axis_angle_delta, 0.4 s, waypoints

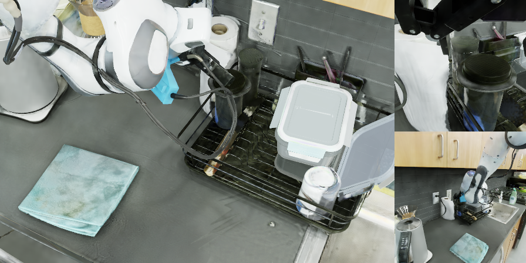R 685 -141 211, 53 -35 -78, -54 -84 1, 89. Camera -51 -419 918, 60 27 -76, 41 -91 0

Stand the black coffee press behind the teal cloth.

position: 1.1 -1.1 -0.6; rotation: 0.10 -0.99 0.02 1.2
